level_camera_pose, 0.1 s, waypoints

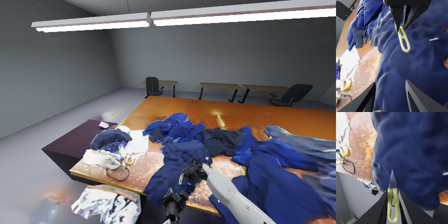R 120 769 377, -53 80 30, 75 60 -27, 16. L 37 746 260, 8 48 87, 71 58 -39, 46. Base. Camera 943, 0 51 86, 100 -1 0
R530692344447580530575560473016 L509687315508548587571558461046 B500500500

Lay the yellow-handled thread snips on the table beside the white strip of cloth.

R529694342448580529574559469000 L509687316508548587571558461045 B499500500
